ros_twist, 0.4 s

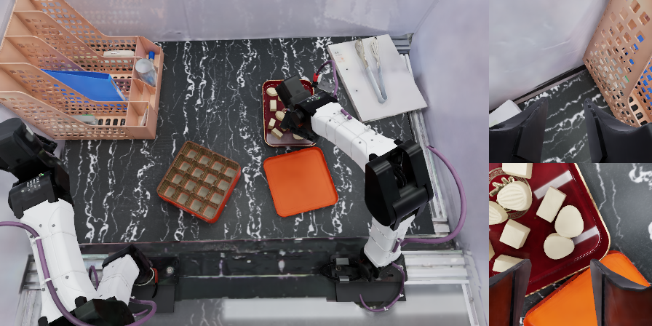R 390 -148 60, 42 -25 -87, -47 -88 2, 61. L 259 518 246, 47 78 -42, 88 -46 13, 39. Camera -10 23 894, 34 0 -94, -1 -100 -1

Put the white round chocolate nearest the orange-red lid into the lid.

right_twist: {linear: {x: 0.009, y: 0.000, z: -0.033}, angular: {x: 0.00, y: 0.00, z: 0.08}}
right_gripper: {position: 0.049}
left_twist: {linear: {x: 0.000, y: 0.000, z: 0.000}, angular: {x: 0.00, y: 0.00, z: 0.00}}
left_gripper: {position: 0.040}
